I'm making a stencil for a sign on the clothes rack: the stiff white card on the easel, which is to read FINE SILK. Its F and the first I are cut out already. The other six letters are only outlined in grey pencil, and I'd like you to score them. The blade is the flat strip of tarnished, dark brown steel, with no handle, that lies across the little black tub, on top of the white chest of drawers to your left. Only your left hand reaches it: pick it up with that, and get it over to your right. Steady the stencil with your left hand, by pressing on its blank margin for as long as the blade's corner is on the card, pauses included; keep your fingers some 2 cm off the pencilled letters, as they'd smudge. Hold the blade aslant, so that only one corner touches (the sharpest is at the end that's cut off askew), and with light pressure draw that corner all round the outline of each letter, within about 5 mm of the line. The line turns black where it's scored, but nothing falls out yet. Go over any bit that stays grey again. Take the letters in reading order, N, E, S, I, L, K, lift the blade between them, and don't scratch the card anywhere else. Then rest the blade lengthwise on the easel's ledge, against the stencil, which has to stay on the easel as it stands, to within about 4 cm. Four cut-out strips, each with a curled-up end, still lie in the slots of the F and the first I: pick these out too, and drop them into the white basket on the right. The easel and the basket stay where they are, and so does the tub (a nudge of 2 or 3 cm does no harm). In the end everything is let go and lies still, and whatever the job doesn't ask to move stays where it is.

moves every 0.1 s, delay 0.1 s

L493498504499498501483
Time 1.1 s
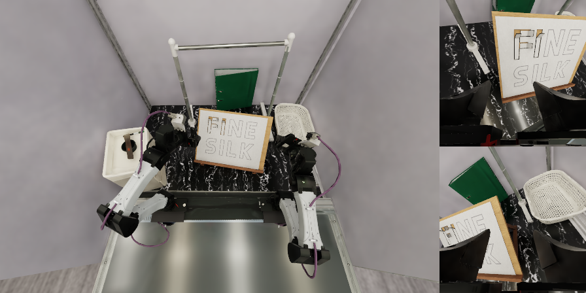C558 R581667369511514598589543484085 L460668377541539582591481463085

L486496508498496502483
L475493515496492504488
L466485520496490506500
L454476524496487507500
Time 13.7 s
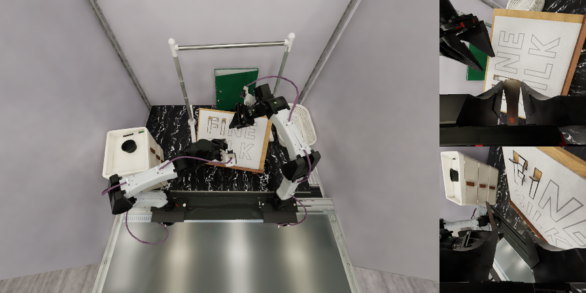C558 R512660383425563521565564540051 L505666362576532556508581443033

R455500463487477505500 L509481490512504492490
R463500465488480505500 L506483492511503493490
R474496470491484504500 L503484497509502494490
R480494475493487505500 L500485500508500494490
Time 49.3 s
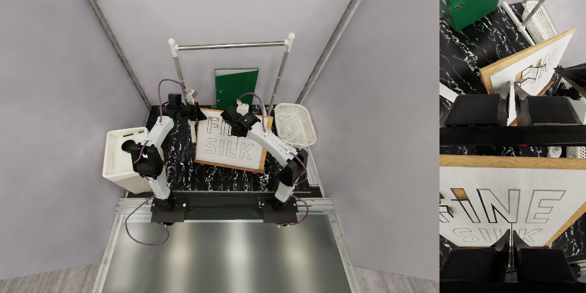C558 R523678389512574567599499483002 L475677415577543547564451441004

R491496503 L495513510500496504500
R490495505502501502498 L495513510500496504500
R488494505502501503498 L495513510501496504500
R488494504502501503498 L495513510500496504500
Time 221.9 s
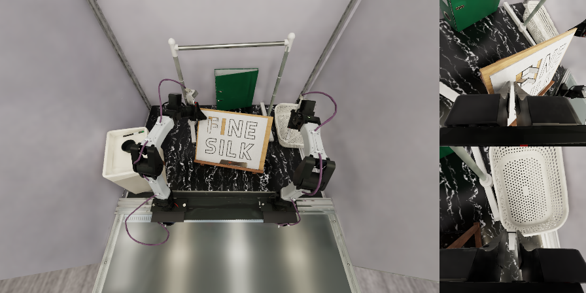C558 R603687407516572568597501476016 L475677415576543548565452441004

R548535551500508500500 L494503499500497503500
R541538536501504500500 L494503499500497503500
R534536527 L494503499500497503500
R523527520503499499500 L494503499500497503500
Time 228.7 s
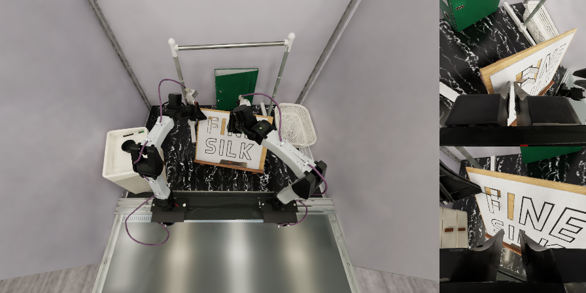C558 R509665390467557576593531518028 L475677415576543548565452441004

R471504529502504504500 L494503499500497503500
R477507531502504503500 L494503499500497503500
R483510529502504502500 L494503499500497503500
R487511527502503502500 L494503500500497503500
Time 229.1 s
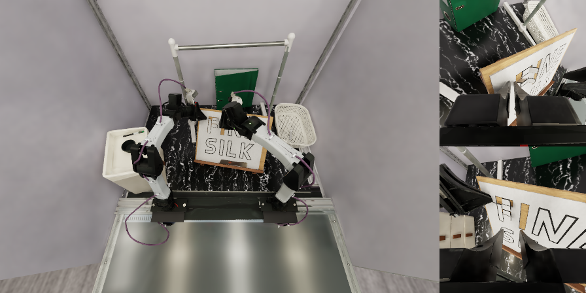C558 R500667397465555576592534517028 L475677415576543548565452441004

R492509523502503502500 L494503499500497503500
R494505522503503502500 L494503499500497503500
R495503519503503502500 L494503500500497503500
R495503518502503502500 L494503499500497503500
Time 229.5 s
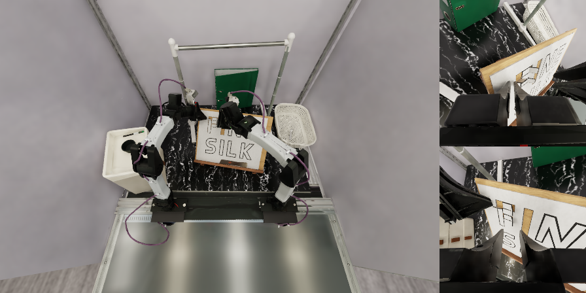C558 R498669400465555576592535517028 L475677415576543548565452441004

R497503516502503501500 L494503500500497503500
R498502514502502501500 L494503500500497503500
R499502512502502501500 L494503499500497503500
R499502512 L494503499500497503500
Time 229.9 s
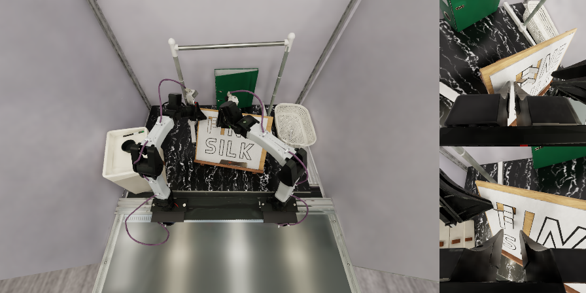C558 R497670401465555576592535517028 L475677415576543548565452441004

R499502511 L494503499500497503500
R499503510 L494503499500497503500
R499503507 L494503500500497503500
R500500504 L494503500500497503500
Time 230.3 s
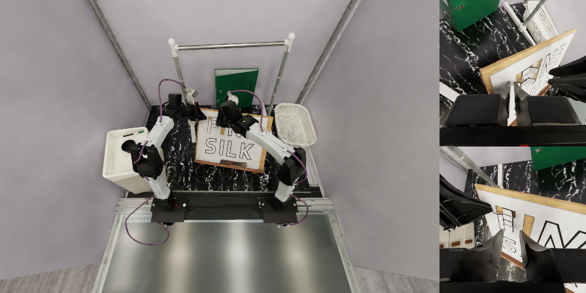C558 R497671403466554577592535516028 L475677415576543548565452441004

R500497501 L494503499500497503500
R501497501 L494503500500497503500
R501498500 L494503500500497503500
L494503500500497503500
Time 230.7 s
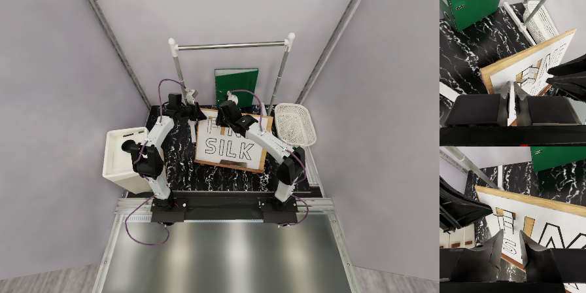C558 R496670404466553577592536516028 L475677415576543548565452441004

L494503500500497503500
L494503500500497503500
R500503502499500500491 L494503499500497503500
R500505505499501500491 L494503500500497503500
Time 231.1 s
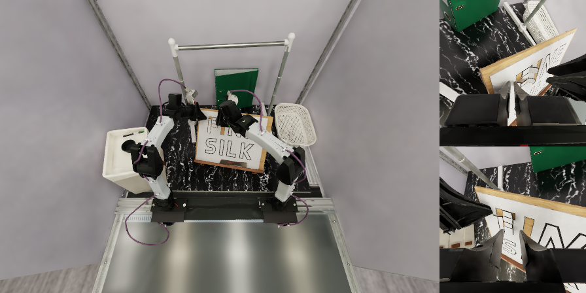C558 R497670404466553578592536516027 L475677415576543548565452441004

R498507507499500500494 L494503500500497503500
R497510509 L494503500500497503500
R495511510 L494503500500497503500
R494510510 L494503500500497503500
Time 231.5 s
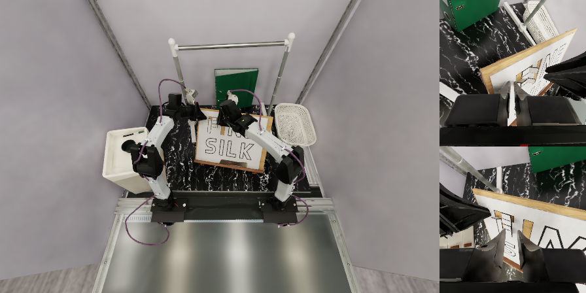C558 R497672406467553578592535515020 L475677415576543548565452441004

R493507509 L494503500500497503500
R494505507 L494503500500497503500
R494504505 L494503500500497503500
R495504504 L494503499500497503500
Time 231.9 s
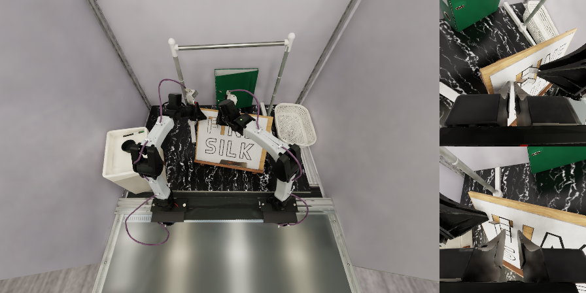C558 R496674409468554578593535514020 L475677415576543548565452441004

R495504503 L494503500500497503500
R495504502 L494503500500497503500
R496504501 L494503500500497503500
R496503500 L494503500500497503500
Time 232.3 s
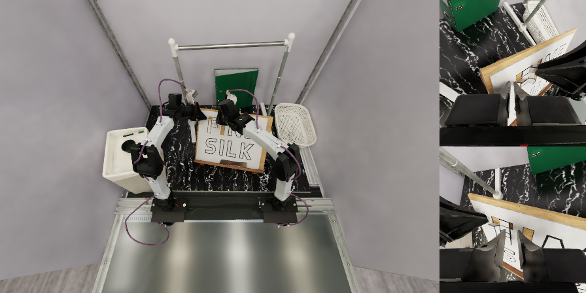C558 R496674410468553578593535514020 L475677415576543548565452441004

R496503499 L494503500500497503500
R496503499 L494503500500497503500
R496503499 L494503500500497503500
R497503499 L494503500500497503500
R498502499 L494503500500497503500
L494503500500497503500
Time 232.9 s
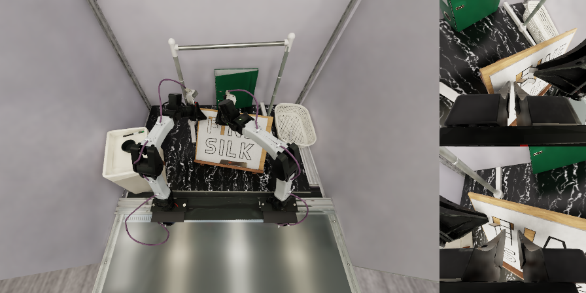C558 R495675410467554578592536515020 L475677415576543548565452441004

L494503500500497503500
R500499500500501500495 L494503500500497503500
R500500500500501500495 L494503500500497503500
R500499500500501500495 L494503500500497503500
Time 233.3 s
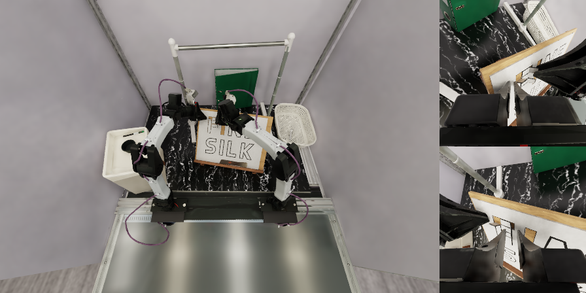C558 R495675410466554577592536516017 L475677415576543548565452441004

R501500501500501500495 L494503499500497503500
R501500501500501500495 L494503499500497503500
R501500500500501500495 L494503499500497503500
R501500500500501500495 L494503500500497503500
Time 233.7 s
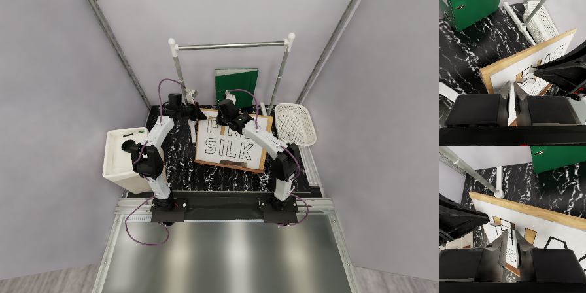C558 R495675410466554577592536516010 L475677415576543548565452441004

R501500500500501500495 L494503500500497503500
R502500501500501500495 L494503499500497503500
R502501500 L494503499500497503500
R501500500 L494503499500497503500
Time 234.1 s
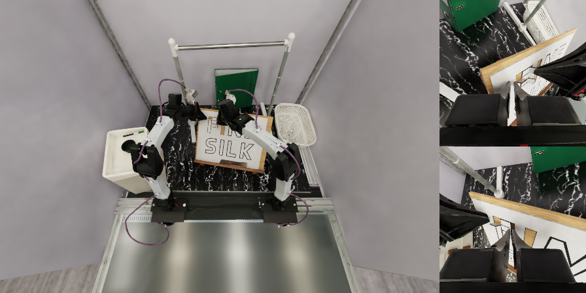C558 R495675410466554577592536516001 L475677415576543548565452441004

R501500500 L494503499500497503500
L494503500500497503500
R502500501500501500509 L494503499500497503500
R501500500 L494503500500497503500
L494503500500497503500
L494503500500497503500
L494503499500497503500
L494503500500497503500
L494503499500497503500
L494503500500497503500
R502494499501500500500 L494503500500497503500
R503487497503500501500 L494503500500497503500
R504480496504500502500 L494503500500497503500
R505474494505500503500 L494503500500497503500
R507466492506500504500 L494503500500497503500
R508459489507500505500 L494503500500497503500
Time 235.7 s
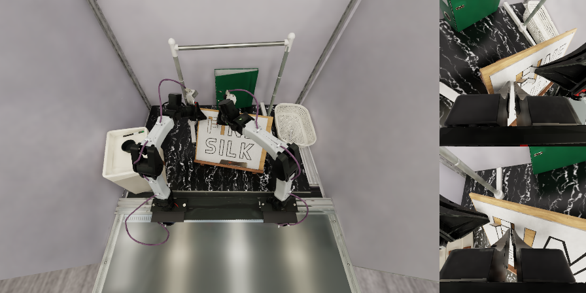C558 R495674410467553578592536515001 L475677415576543548565452441004

R524454480507500505500 L494503500500497503500
R540453470506499504500 L494503499500497503500
R556471463502499498500 L494503500500497503500
R565491461499500492500 L494503500500497503500
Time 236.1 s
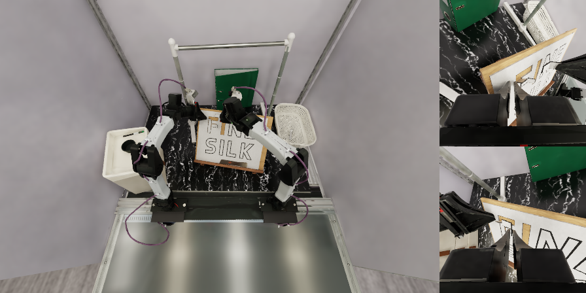C558 R502662406467546582591539515001 L475677415576543548565452441004

R564511461495499487500 L494503500500497503500
R561527461493498484500 L494503500500497503500
R561532462492497484500 L494503500500497503500
R562530462493497485500 L494503500500497503500
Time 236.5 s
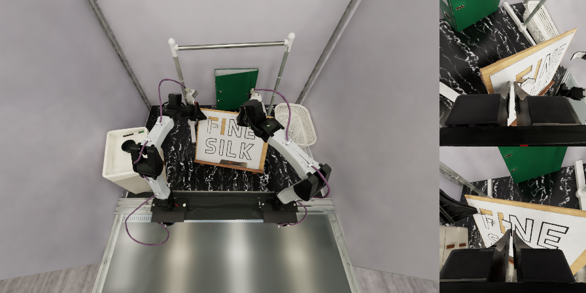C558 R524660397475548584594532509001 L475677415576543548565452441004

R562526462493496486500 L494503500500497503500
R561524462494496486500 L494503500500497503500
R559526463493495486500 L494503500500497503500
R558530465492494486500 L494503499500497503500
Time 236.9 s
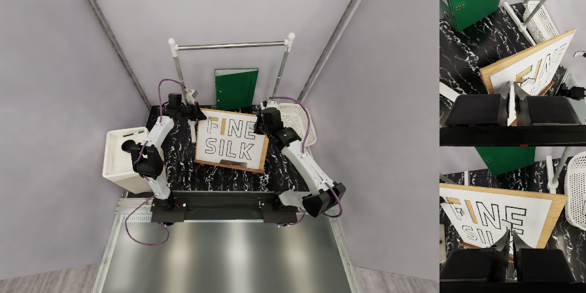C558 R546665388487553584598519503001 L475677415576543548565452441004

R558532473492494486500 L494503500500497503500
R558533481491494486500 L494503500500497503500
R555533496490496489500 L494503499500497503500
R552532508490497493500 L494503500500497503500
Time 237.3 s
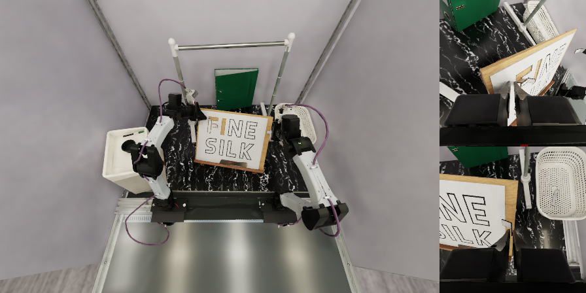C558 R570670382500557582600506495001 L475677415576543548565452441004

R545532523490499497500 L494503500500497503500
R540531535491501500500 L494503500500497503500
R534525547494501502500 L494503500500497503500
R532514556498502502500 L494503500500497503500
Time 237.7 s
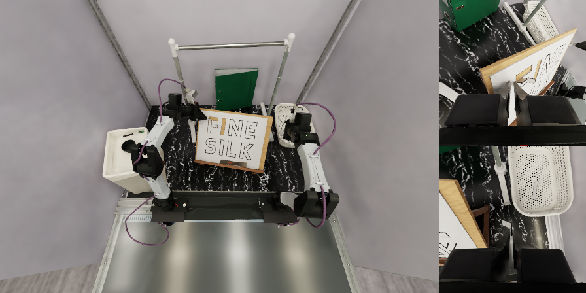C558 R590682387512568573599500484001 L475677415576543548565452441004

R533505562501504502500 L494503500500497503500
R533504563502505502500 L494503500500497503500
R535509560500508502500 L494503500500497503500
R537515556499511503500 L494503500500497503500
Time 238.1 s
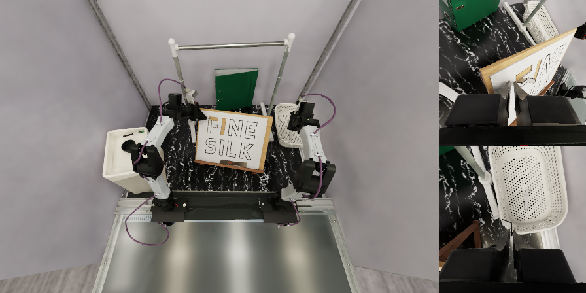C558 R602687405518571568597499476001 L475677415576543548565452441004

R539523550499509502500 L494503500500497503500
R541530544500505502500 L494503500500497503500
R534532530 L494504500500497503500
R527530521503499502500 L494503500500497503500
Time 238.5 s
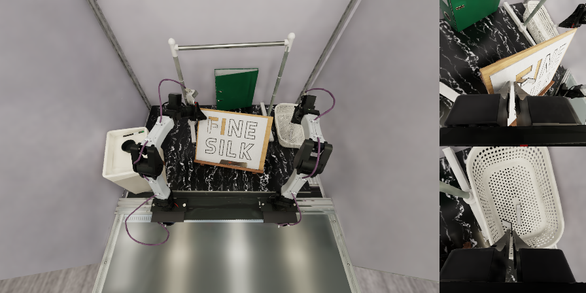C558 R616696420524574563594499465001 L475677415576543548565452441004

R515521516504496501500 L494503500500497503500
R508515515505494501500 L494503500500497503500
R501516512503493502500 L494503500500497503500
R498518508501493503500 L494503500500497503500
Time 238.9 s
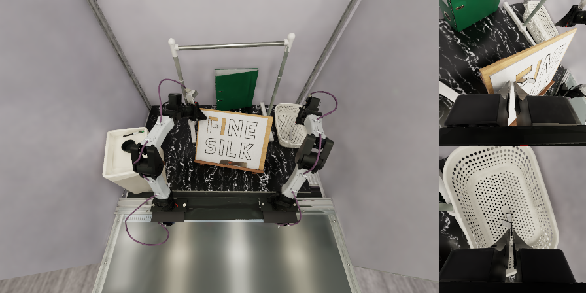C558 R625702423528572564592498461001 L475677415576543548565452441004

R494517505500493503500 L494503500500497503500
R492513503500493503500 L494503500500497503500
R491511502500494503500 L494503500500497503500
R490510501500494504500 L494503500500497503500
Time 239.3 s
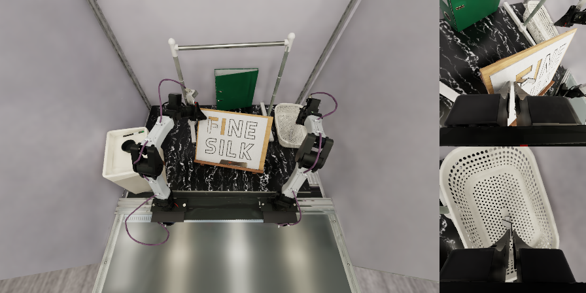C558 R627704424528571564592498462001 L475677415576543548565452441004

R490510501499494504500 L494503500500497503500
R490510501499494504500 L494503500500497503500
R491509500499495503500 L494503500500497503500
R493507500499496503500 L494503500500497503500
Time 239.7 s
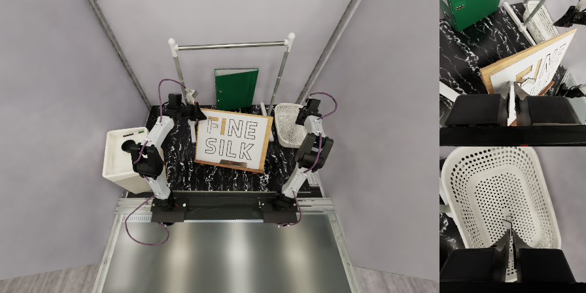C558 R626705425525572565593500464001 L475677415576543548565452441004

R496505500 L494503500500497503500
R498501501 L494503500500497503500
L494503500500497503500
R501498500 L494503500500497503500
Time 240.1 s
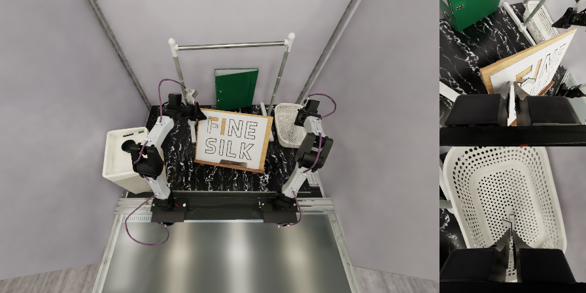C558 R624707425521573565594502467001 L475677415576543548565452441004

R501498500 L494503500500497503500
R502498500 L494503500500497503500
R501498500 L494503500500497503500
R501498500 L494503500500497503500
R501498500 L494503500500497503500
R501498500 L494503500500497503500
R501498500 L494503500500497503500
R501498500 L494503500500497503500
R501498500 L494503500500497503500
R501498500 L494503500500497503500
R501498500 L494503500500497503500
L494503500500497503500
R501498500 L494503500500497503500
R500498500500500499527 L494503500500497503500
R500498500500500500527 L494503500500497503500
R500499500500500500520 L494503500500497503500
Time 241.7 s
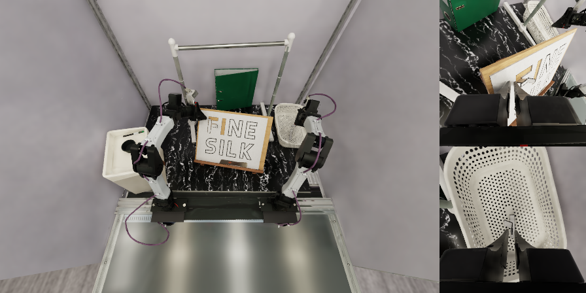C558 R624707425521573565594502467017 L475677415576543548565452441004

L494503500500497503500
L494503500500497503500
L494503500500497503500
L494503500500497503500
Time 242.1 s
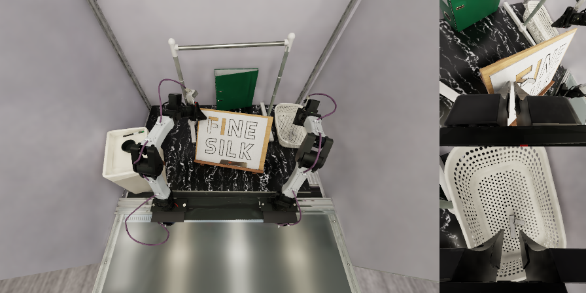C558 R624706425521573565594502467028 L475677415576543548565452441004

R495497495501499500500 L494503500500497503500
R490494489501498500500 L494503500500497503500
R481489479502496499500 L494503500500497503500
R473482471503494499500 L494503500500497503500
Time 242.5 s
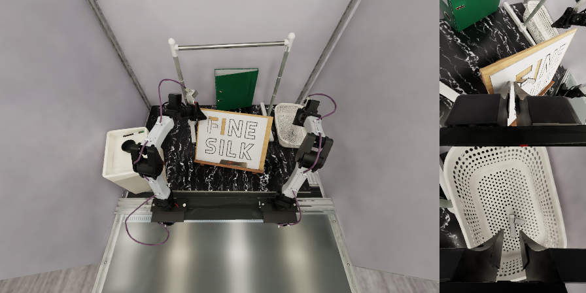C558 R623707423521573565595502467028 L475677415576543548565452441004

R462471464505491498500 L494503500500497503500
R454463462507489498500 L494503500500497503500
R447464458507487499500 L494503500500497503500
R445469456506486500500 L494503500500497503500
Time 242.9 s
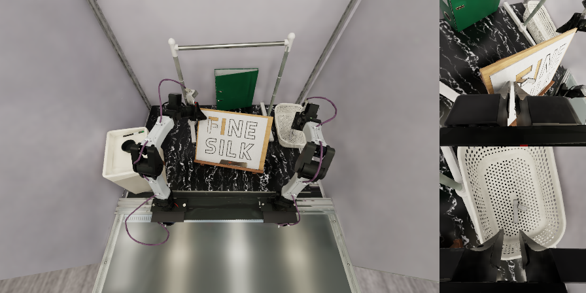C558 R615699412519571568596501472028 L475677415576543548565452441004

R445474453505486501500 L494503500500497503500
R445480451503486501500 L494504500500497503500
R445483449501486501500 L494503500500497503500
R445484449501486501500 L494503500500497503500
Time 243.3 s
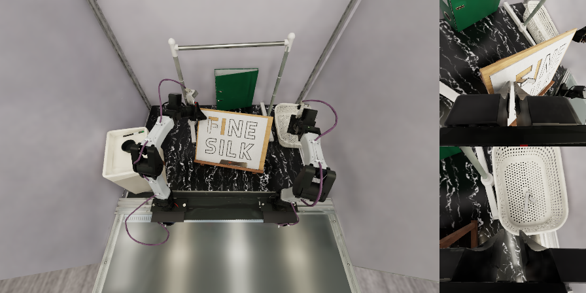C558 R600687398512564575599501483028 L475677415576543548565452441004

R444486450500486501500 L494503500500497503500
R442489452499486501500 L494503500500497503500
R438492458498487502500 L494503500500497503500
R436496464497490503500 L494504500500497503500
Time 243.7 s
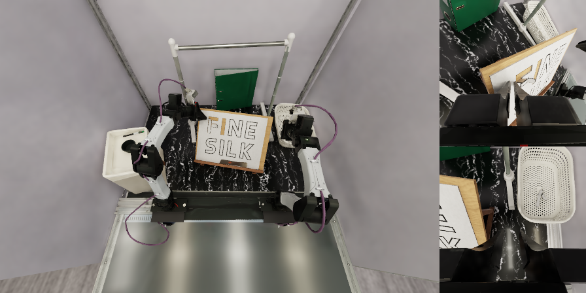C558 R583676385501559581600500499028 L475677415576543548565452441004

R435501474496494506500 L494504500500497503500
R436501482495498509500 L494503500500497503500
R438499494496502511500 L494503500500497503500
R438494504498504512500 L494503500500497503500
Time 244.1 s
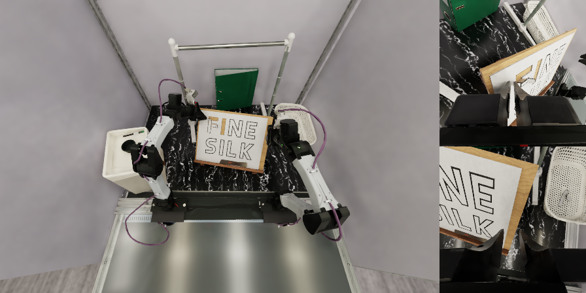C558 R560674377486560579599505514028 L475677415576543548565452441004

R437494511500505512500 L494504500500497503500
R436495515500506513500 L494504500500497503500
R435493517502506513500 L494503500500497503500
R434488521503505514500 L494503500500497503500
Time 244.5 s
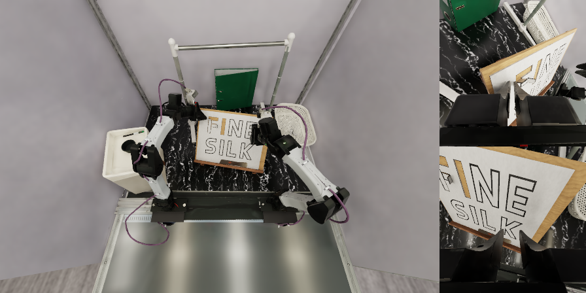C558 R539674378479562575598514516028 L475677415576543548565452441004

R432486522505504515500 L494504500500497503500
R431486522505504516500 L494503500500497503500
R433489523505503516500 L494503500500497503500
R435490524504502516500 L494503500500497503500
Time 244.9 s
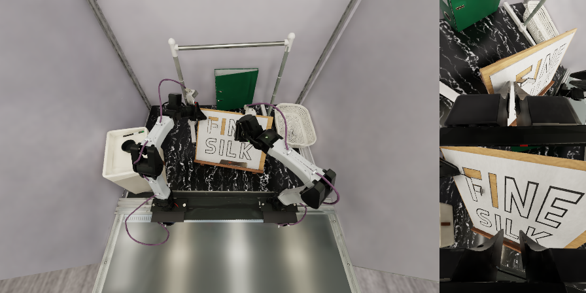C558 R518673382472560575596524516028 L475677415576543548565452441004

R447493524504503513500 L494503500500497503500
R457495522504503510500 L494504500500497503500
R468499523504503507500 L494504500500497503500
R474502524503503505500 L494503500500497503500
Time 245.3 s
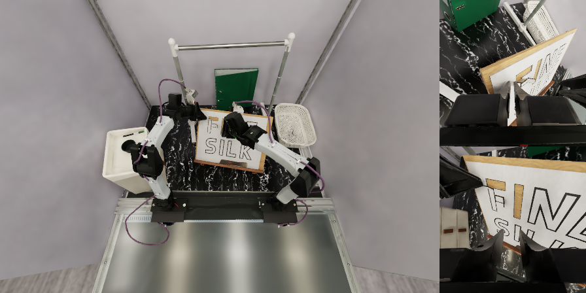C558 R503674388467557575593532516028 L475677415576543548565452441004

R481504524503502504500 L494503500500497503500
R485504522503502503500 L494503500500497503500
R491503518503502503500 L494504500500497503500
R492499515503502503500 L494504500500497503500
